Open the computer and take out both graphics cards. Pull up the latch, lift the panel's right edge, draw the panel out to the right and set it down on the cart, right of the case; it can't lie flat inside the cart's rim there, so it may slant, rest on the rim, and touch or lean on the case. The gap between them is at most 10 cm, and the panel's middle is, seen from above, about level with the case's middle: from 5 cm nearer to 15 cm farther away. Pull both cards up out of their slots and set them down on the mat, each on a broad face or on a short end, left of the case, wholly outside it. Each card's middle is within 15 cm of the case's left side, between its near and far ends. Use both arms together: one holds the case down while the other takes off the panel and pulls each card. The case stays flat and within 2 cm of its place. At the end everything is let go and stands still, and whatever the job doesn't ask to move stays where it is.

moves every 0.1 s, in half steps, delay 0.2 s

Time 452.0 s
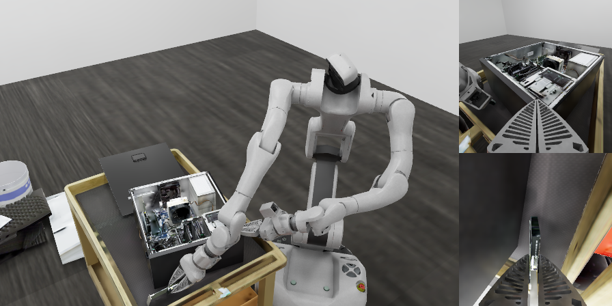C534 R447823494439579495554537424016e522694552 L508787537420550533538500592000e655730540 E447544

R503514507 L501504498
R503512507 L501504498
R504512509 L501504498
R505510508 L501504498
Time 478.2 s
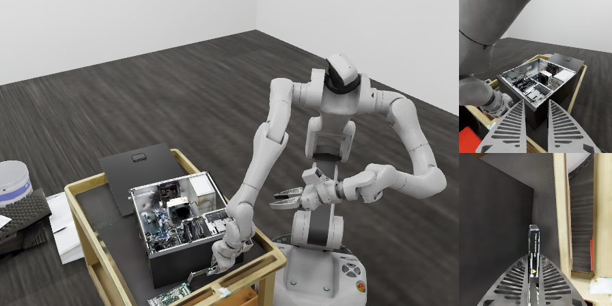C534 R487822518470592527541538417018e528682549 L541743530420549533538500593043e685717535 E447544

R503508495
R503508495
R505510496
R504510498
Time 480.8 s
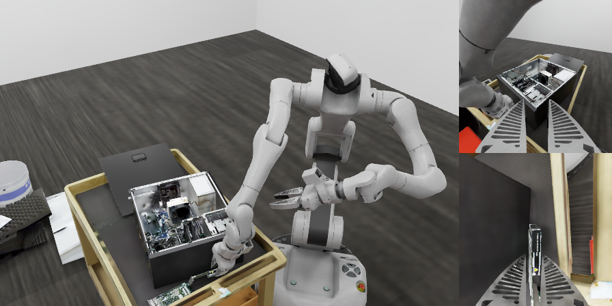C534 R488824518471592526540537416026e527683549 L541743530420549533538500593043e685717535 E447544

R515454479
R523428474
R518412481498500499505
R511406490498500499505
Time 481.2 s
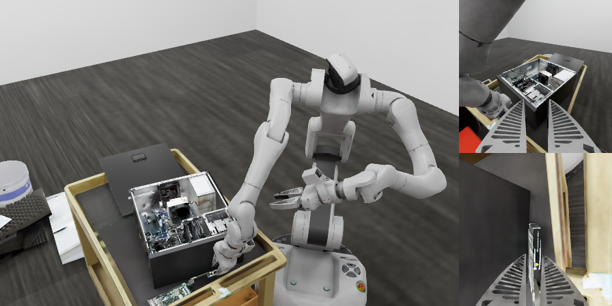C534 R490818516470592527540537416026e528679549 L541743530420549533538500593043e685717535 E447544

R504402498500498500509
R496400502500498500508
R490398506500498500510
R490398506499498502508
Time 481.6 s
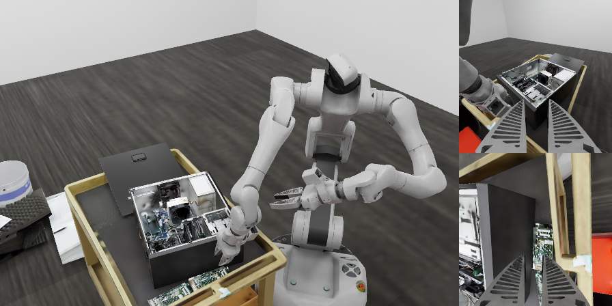C534 R492800515471592527540537416035e532664549 L541743530420549533538500593043e685717535 E447544

R491398507499500502510
R491398507500500500507
R493438503
R496478500
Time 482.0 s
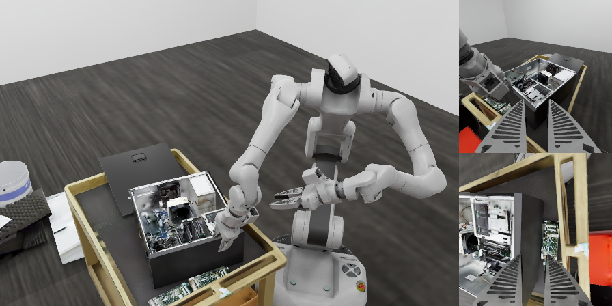C534 R491778517471592526540536416048e535649553 L541743530420549533538500593043e685717535 E447544

R497496505
R497498505
R496498502
R496498502
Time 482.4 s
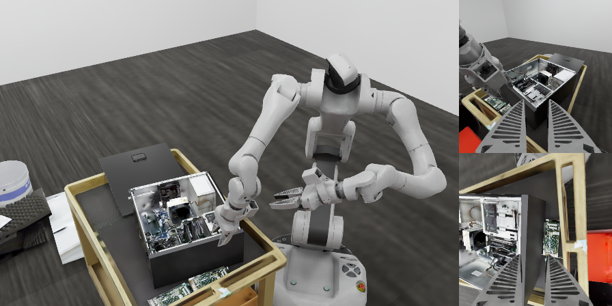C534 R491776516471592526540536416048e535645554 L541743530420549533538500593043e685717535 E447544

R496498502
hold
hold
hold
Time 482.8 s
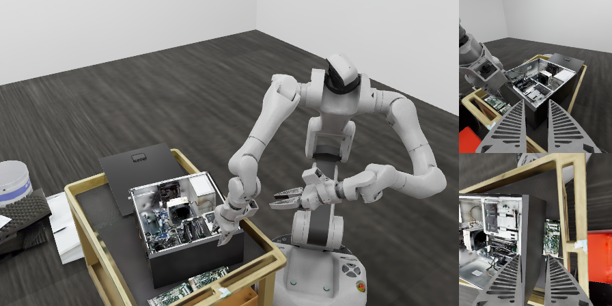C534 R491775516471592526540536416048e535645554 L541743530420549533538500593043e685717535 E447544

hold
hold
hold
hold
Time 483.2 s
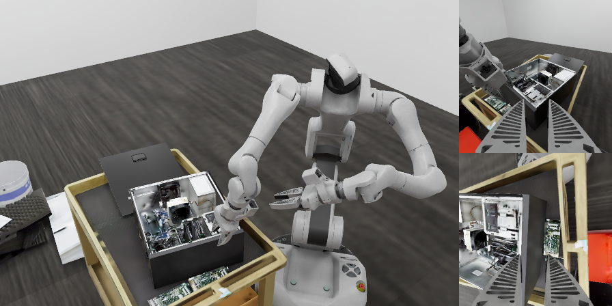C534 R491775517471592526540536416048e535645555 L541743530420549533538500593043e685717535 E447544

hold
hold
hold
hold
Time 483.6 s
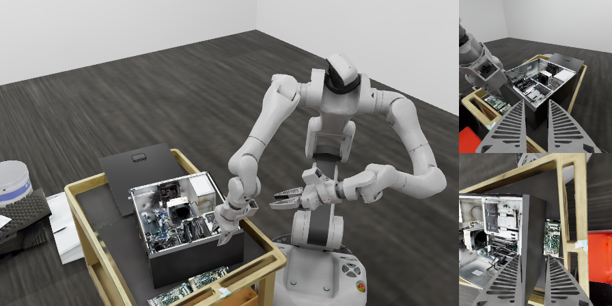C534 R491775517471592526540536416048e535645555 L541743530420549533538500593043e685717535 E447544

hold
hold
hold
hold
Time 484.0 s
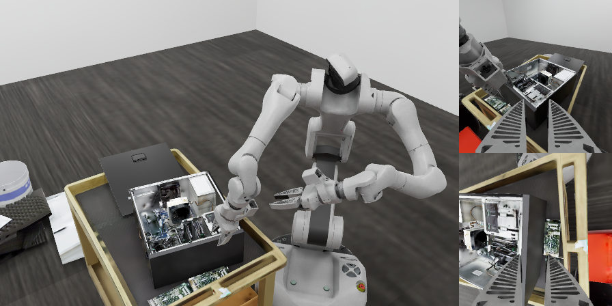C534 R491775517471592526540536416048e535645555 L541743530420549533538500593043e685717535 E447544

done
